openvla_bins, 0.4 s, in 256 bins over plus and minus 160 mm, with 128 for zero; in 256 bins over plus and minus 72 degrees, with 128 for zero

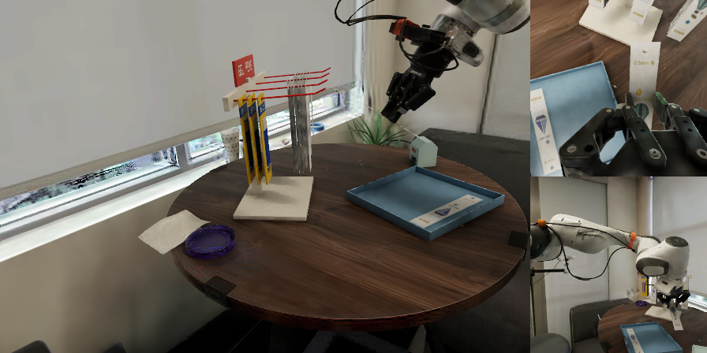R 289 -143 808, -50 80 34, -19 -48 86, 32. Camera 386, -9 -91 -39

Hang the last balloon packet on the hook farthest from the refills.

103 101 139 124 132 157 0
